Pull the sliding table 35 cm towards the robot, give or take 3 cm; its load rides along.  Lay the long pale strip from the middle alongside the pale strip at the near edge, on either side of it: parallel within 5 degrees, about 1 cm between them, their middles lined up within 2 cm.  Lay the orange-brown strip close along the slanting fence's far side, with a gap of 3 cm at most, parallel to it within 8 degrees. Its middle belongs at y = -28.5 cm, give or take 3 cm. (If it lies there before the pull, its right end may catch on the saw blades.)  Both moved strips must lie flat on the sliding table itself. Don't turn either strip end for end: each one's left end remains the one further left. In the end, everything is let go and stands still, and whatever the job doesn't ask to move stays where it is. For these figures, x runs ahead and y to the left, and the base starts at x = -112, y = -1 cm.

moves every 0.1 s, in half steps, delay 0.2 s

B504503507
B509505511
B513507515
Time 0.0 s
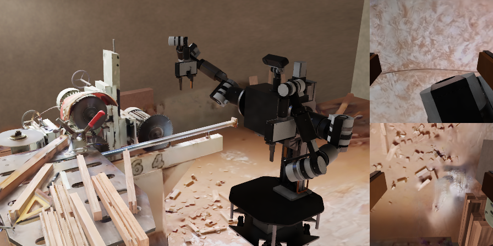C521 R495670864500600500420500440075e490636936 L599684635500600498583501556074e632681613 E500524

B516509517
B518510519
B518510519
B518510519
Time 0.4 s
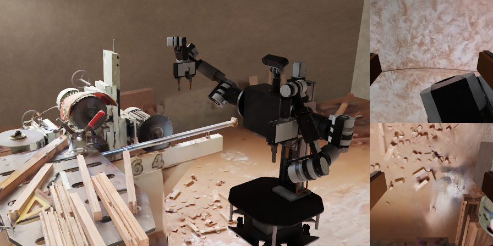C521 R492670859500600500421500439075e486636930 L601684632500600498582501557074e635681610 E500524

B518510519
B518510520
B518510520
B518510520
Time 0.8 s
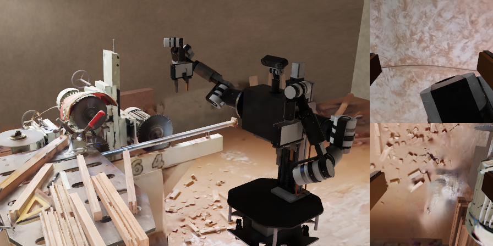C521 R488670849500600500423500436075e480636921 L605684626500600498580501560074e639681606 E500524

B518510520
B518510519
B518510519
B518510519
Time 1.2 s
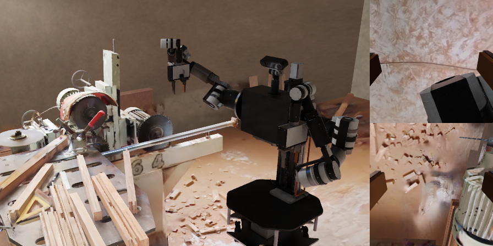C521 R484670840500600500425500433075e473636911 L609684620500600498578501563074e643681602 E500524

B518510519
B518510520
B518510520
B518510520
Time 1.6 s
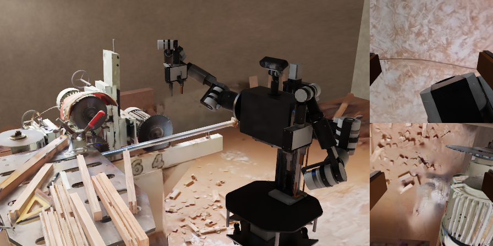C521 R480670830500600500428500431075e467636900 L613684615500600498576501565074e648681597 E500524

B518510520
B518510519
B518510519
B518510519
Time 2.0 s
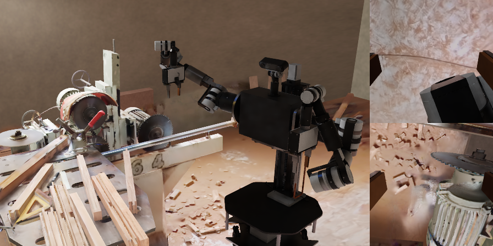C521 R477670820500600500430500428075e461636890 L617684610500600498573501568074e653681593 E500524

B518510519
B518510520
B518510520
B519510520
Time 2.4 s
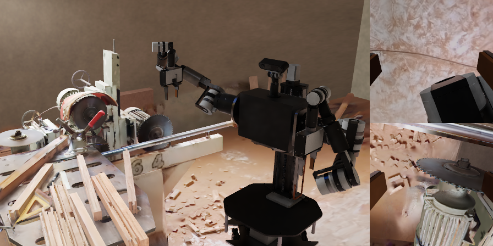C521 R474670810500600500433500426075e456636879 L621684605500600498571501571074e658681590 E500524

B519510520
B519510519
B518510519
B518510519
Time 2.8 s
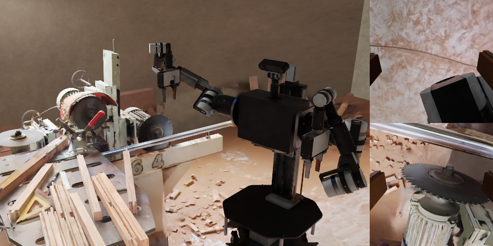C521 R472670799500600500435500424075e451636868 L626684600500600498568501573074e663681586 E500524

B518510519
B518510520
B518510520
B518510520
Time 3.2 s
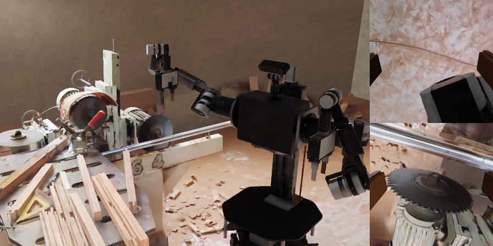C521 R470670789500600500438500421075e447636857 L631684595500600498566501575074e668681582 E500524

B518509520
B518509519
B518509519
B518510519
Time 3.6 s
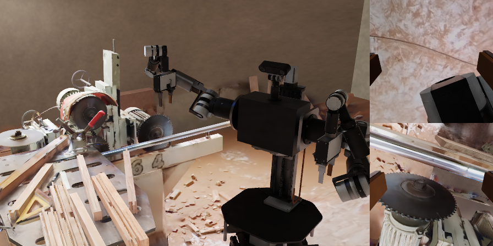C521 R468670779500600500441500419075e442636846 L636684590500600498563501578074e674681579 E500524

B518510519
B519510519
B519510520
B519510520
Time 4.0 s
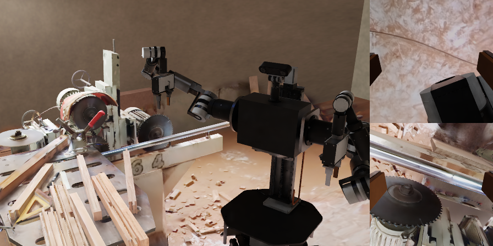C521 R466670768500600500444500417075e439636835 L640684586500600498560501580074e679681576 E500524

B518510520
B518510520
B518509519
B518509519
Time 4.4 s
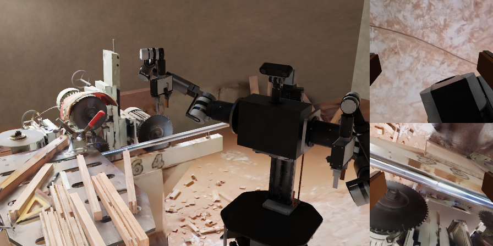C521 R465670758500600500447500415075e435636823 L646684582500600498557501582074e684681573 E500524

B518509519
B518510519
B518510520
B519510520
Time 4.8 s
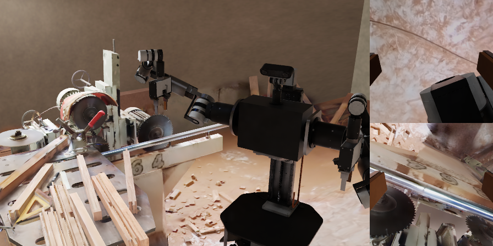C521 R464670747500600500450500414075e432636811 L651684578501600498554501584074e690681571 E500524

B519510520
B519509520
B518509520
B518509519
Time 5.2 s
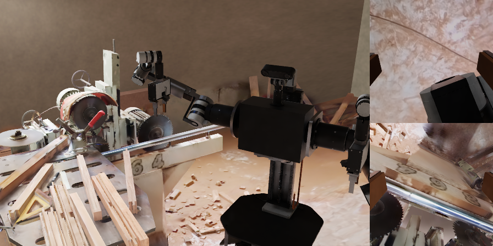C521 R464670737500600500453500412075e429636800 L657684574501600498551501586074e696681568 E500524

B518510519
B514507514
B510505510
B506503506
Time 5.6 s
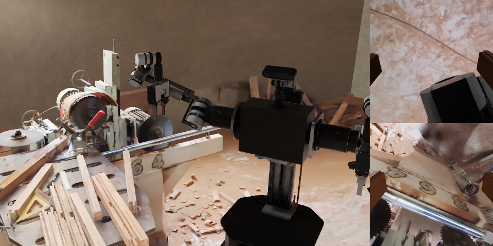C521 R464670726500600500456500410075e427636789 L662684570501600498548501587074e701681566 E500524

hold
hold
hold
hold
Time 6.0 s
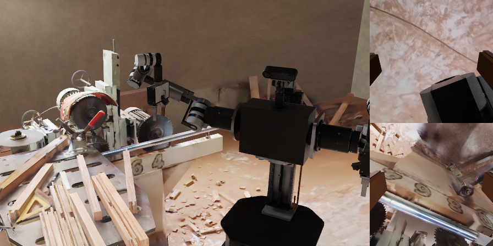C521 R464670723500600500457500410075e427636784 L664684569501600498547501588074e703681565 E499525

hold
E323535
E323535
E367514
E436501
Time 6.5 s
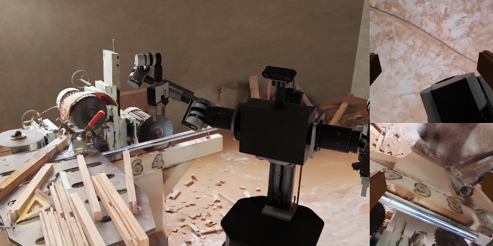C521 R464670722500600500457500410075e427636784 L664684569501600498547501588074e704681565 E488529

E486500
hold
hold
R500500496e501498498
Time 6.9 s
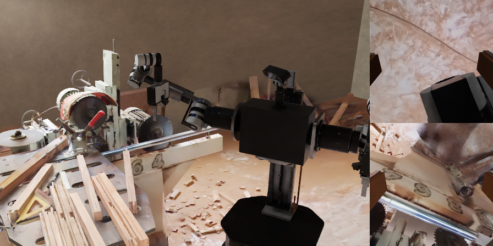C521 R464670722500600500457500410075e427636783 L664684569501600498547501588074e704681565 E465531

R499500479503502495500e501494489
R494502459505504487500e501488480
R488508440506508483500e503484472
R480512425507512481500e506478462
R466520413507514481500e508476457
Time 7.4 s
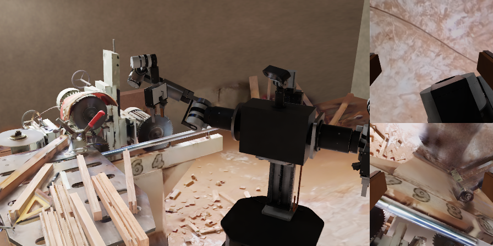C521 R463670716507600502455505411075e427634780 L664684569501600498547501588074e704681565 E465531

R450528405505518485500e508474453
R430536399504524488500e511474447
R408544404503526495500e514474446
R387546409499528502500e516472443
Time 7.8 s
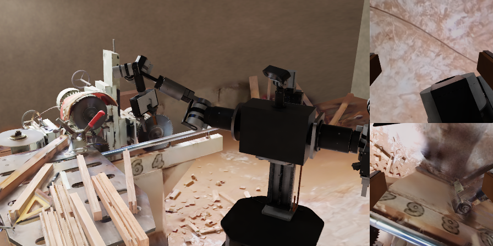C521 R454675696520598504445515417075e429629771 L664684569501600498547501588074e704681565 E465531

R373544419497528510500e518474442
R364536437498526517500e520478443
R357526450498524521500e520480443
R362512463497520523500e519482449
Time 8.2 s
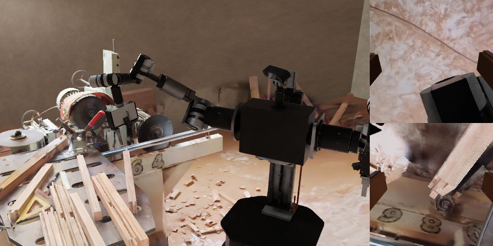C521 R428684677517599498429511430075e432624759 L664684569501600498547501588074e704681565 E465531

R376500475496514525500e518484455
R398492484497510523500e515488465
R424488490500508518500e512492472
R459492497502504510500e506496483
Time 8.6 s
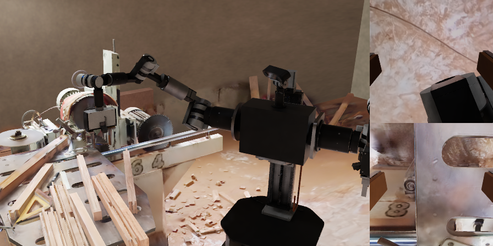C521 R400686669499600494420495440075e436620749 L664684569501600498547501588074e704681565 E465531

R485498499e503498495
hold
hold
hold
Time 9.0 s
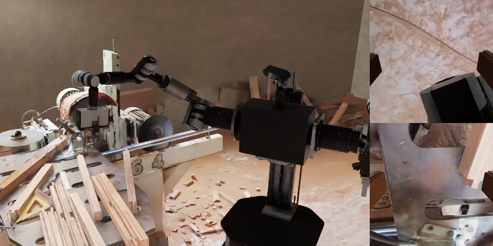C521 R392685668492600495419490443075e438619745 L664684569501600498547501588074e704681565 E465531

hold
R490504506501500503466 L490502502498502504488
R482508513504500505466 L480504503495504506488
R480510517506500505486 L476506503495504506495e527486500
R478510516506502505500 L477506502495504506500e538480499
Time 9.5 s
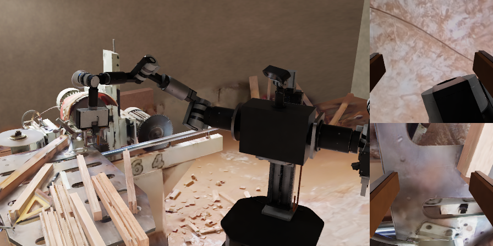C521 R390685669491599496419490443050e438619745 L663684569499600497548503588066e704681565 E465531

R481508515505502503500 L487504500493502505500
R481508515505500503500 L480504503495502506500
R478510516506500505500 L479504503495502506500
R478510516506500505500 L479504503495504506500e515492501
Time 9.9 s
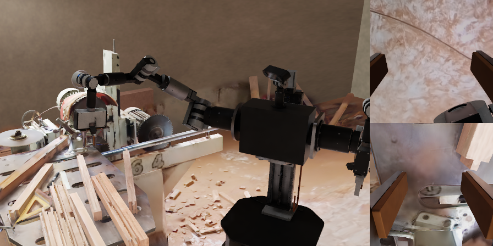C521 R386687673488599500419490443042e437620745 L658685570494600493550510586064e708679565 E465531

R480508517507500504500 L476506503495504506500e518490500
R481508515505500503500 L481504502493502505500
R482512513504500505500 L480504503495504506500
R481514515508502506500 L479506503495504506500
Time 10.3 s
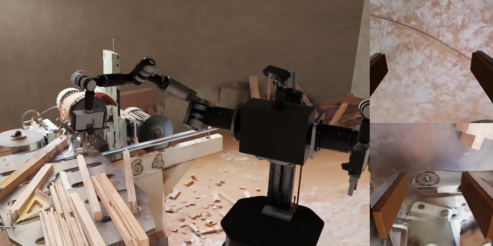C521 R381689676484599505419490442042e437620744 L653686570488599488551516585064e709679565 E465531

R480514517508502506500 L479506503494504508500
R481514515506500505500 L479504503494504508500
R482512513507500504500 L481504502495504506500
R486516511 L479504503495504506500
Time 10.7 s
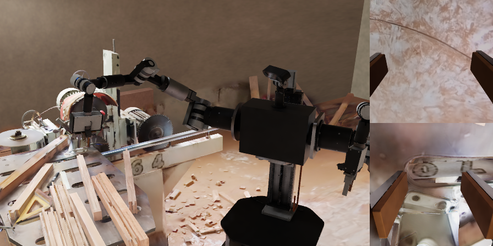C521 R377692679480597510419489442041e437621743 L648687571483597484552523582064e708681565 E465531

R489522508 L476506503495504506500
R491526509 L476506503495504506500
R491526509 L479504503495504506500
R491522509 L481504502495504506500
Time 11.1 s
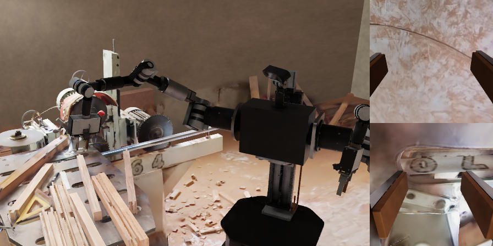C521 R374696681479597512419490442041e436623743 L643688571477595481553529580064e706683565 E465531

R495524506 L479506501495502506500
R496526503 L479506503495502506500
R496526503 L479504503495504506500
R497528505 L479504503495504506500
